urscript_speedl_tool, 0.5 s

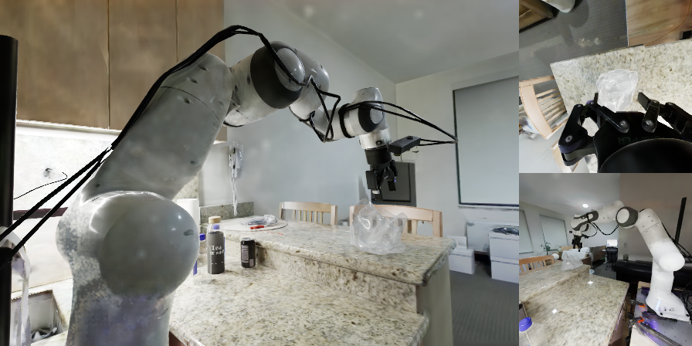R 415 66 825, 23 96 17, -78 28 -56, 88. Camera 381, 0 -3 100, 100 3 0

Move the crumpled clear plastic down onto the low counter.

speedl(in_tool([0.002, -0.028, 0.013, -0.01, 0.00, 0.00]), a=5)
rq_move(0)
